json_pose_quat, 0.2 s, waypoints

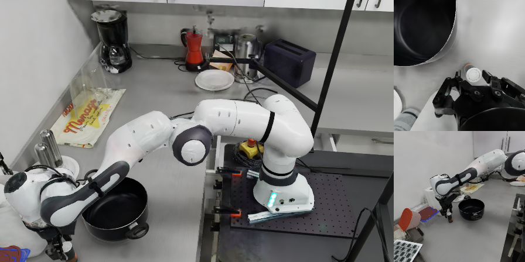R 692 301 76, -17 -3 -98, -19 98 0, 68. Camera 202 880 1108, 7 -76 -64, -100 -10 0
{"arm": {"position": [0.692, 0.301, 0.076], "rotation": [0.088, 0.095, -0.992, 0.007], "gripper": 0.068}}

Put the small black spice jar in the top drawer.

{"arm": {"position": [0.693, 0.301, 0.075], "rotation": [0.087, 0.091, -0.992, 0.010], "gripper": 0.007}}
